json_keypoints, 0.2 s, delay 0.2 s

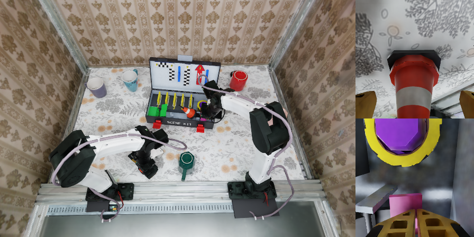R 349 -134 48, 21 16 -96, -12 -98 -19, 0. L 98 169 35, -16 17 -97, -72 -69 0, 77. Camera -159 8 901, 51 0 -86, -1 -100 -1
{"right": {"points": [323.5, -152.8, 163.9, 349.9, -123.8, 50.1, 347.6, -143.3, 46.4]}, "left": {"points": [117.0, 148.5, 152.0, 62.6, 135.3, 35.2, 132.7, 202.7, 35.5]}}

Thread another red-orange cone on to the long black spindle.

{"right": {"points": [324.7, -152.5, 159.4, 351.8, -121.5, 46.3, 349.6, -141.4, 42.1]}, "left": {"points": [122.2, 146.5, 136.7, 68.1, 131.1, 19.9, 139.4, 198.3, 19.2]}}
